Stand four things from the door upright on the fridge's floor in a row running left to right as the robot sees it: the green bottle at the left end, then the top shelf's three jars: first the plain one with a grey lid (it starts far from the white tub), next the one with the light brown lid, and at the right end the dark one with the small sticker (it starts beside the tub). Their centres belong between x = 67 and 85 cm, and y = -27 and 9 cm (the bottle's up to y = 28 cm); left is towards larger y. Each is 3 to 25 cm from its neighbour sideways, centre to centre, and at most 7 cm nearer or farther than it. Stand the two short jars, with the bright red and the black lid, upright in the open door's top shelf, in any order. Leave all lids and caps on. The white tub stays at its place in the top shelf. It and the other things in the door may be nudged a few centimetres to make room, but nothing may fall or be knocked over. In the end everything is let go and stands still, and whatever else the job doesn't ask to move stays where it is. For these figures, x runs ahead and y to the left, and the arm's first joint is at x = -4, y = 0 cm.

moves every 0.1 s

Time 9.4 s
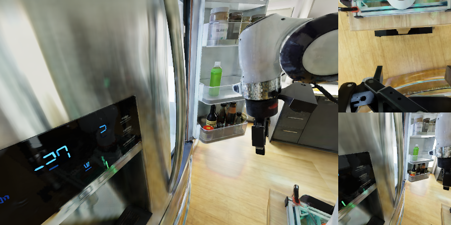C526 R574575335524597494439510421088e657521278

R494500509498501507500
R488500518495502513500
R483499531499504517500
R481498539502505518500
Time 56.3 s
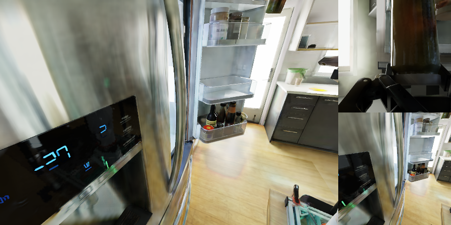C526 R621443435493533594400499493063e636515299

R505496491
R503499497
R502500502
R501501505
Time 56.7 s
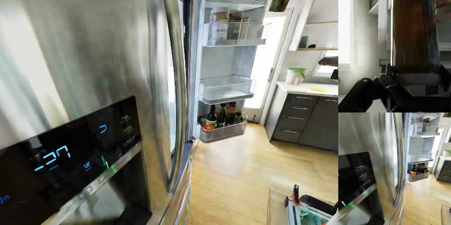C526 R622443433493531595400500493063e637515296

R500500506
R500499504
R500497503
R500497502
R500497502
R500497502
R500497502
R500497502
R500497502
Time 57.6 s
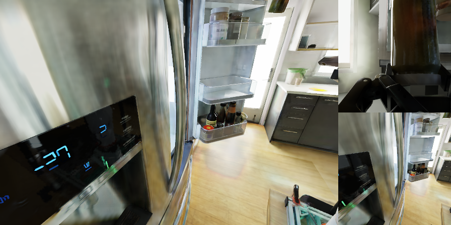C526 R622443433493531595400501493063e637515296

R500497502
R500498502
hold
hold
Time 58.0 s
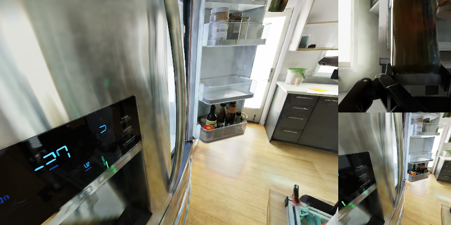C526 R622442434494531595400501493063e636515297

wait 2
R500502498
R500502498
R493513491497498501490
R485524483495497501490
R478534475493496501490
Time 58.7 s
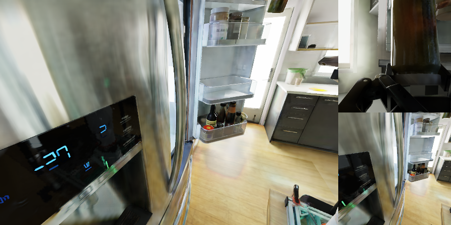C526 R620444434493532594400501492063e636515296

R479533474494496501490
R478537469494497502490
R479541467494497502490
R477547466494497501490
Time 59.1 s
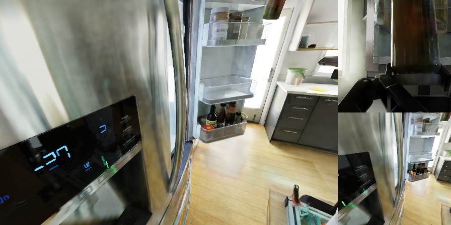C526 R613451429488537592401501487063e638515290

R482541471495498501490
R482543472496498501490
R481544473497498501490
R478547473497498501490
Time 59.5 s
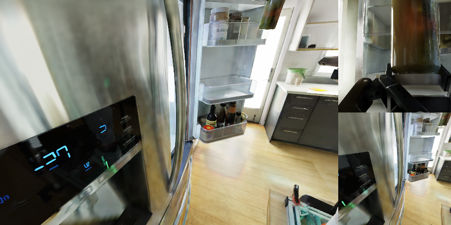C526 R607461424485542589401500483063e640517282

R482539476
R481540476499498501490
R480541477500497501490
R478545476499497501490
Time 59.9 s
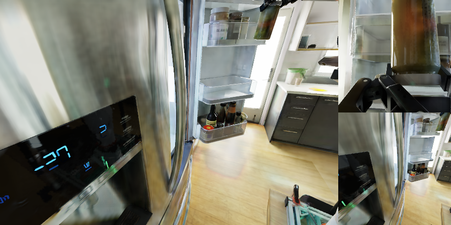C526 R601471420483545588402501480063e642519276

R481539479
R479540478500497501490
R478540478500496501490
R475544478500495502490
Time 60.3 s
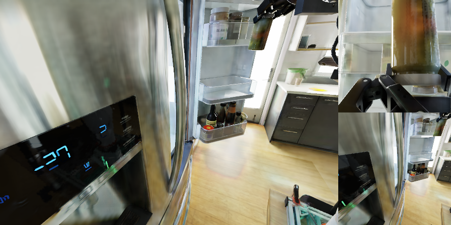C526 R595481417480547586403502477063e643521271

R479538479500496502490
R478539479500496503490
R476540479501495503490
R473544478501495503490
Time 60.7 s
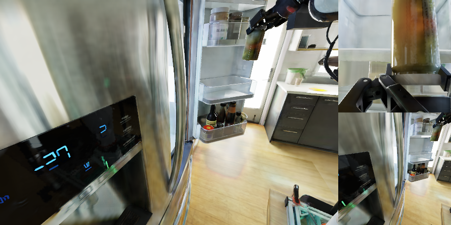C526 R589491415477548585404502473063e645522267

R478537479501495503490
R477539479500495503490
R477539479500495503490
R473542479500494503490
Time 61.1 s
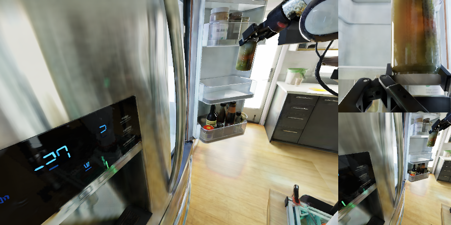C526 R582501412473549583405503468063e647524264

R477535481500495503490
R476537481500495504490
R476537480501495504490
R473541480501494504490
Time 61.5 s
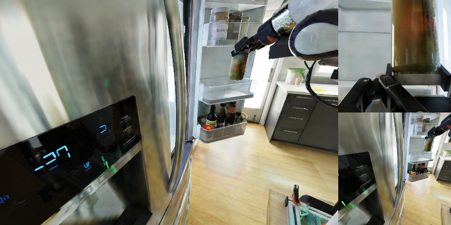C526 R575511411470549582407503464063e648524263

R478535480500495504490e518510490
R477536480500494504490e518509492
R476536481500494504490
R475539481501494504490
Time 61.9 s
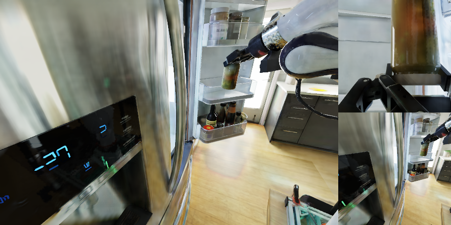C526 R567521410465549580409502458063e650525264

R480533483501495504490
R478534483500495504490
R476534484500495503490
R472537485500494503490
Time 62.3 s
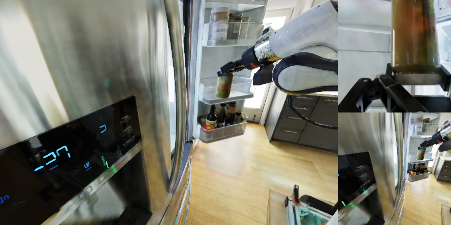C526 R561531408461549578411502454063e651525264

R476531487500495503490
R473533489500494503490
R471535491500494504490
R467538491500493504490
